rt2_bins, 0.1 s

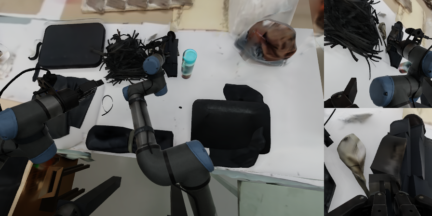R 991 -102 59, 67 -5 -74, 20 -95 25, 10. L 660 123 316, 66 -38 -64, 23 -72 66, 88. Camera 467 -195 870, 22 7 -97, 11 -99 -4

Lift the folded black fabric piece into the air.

0 126 131 138 128 128 128 254 128 128 128 128 128 128 0
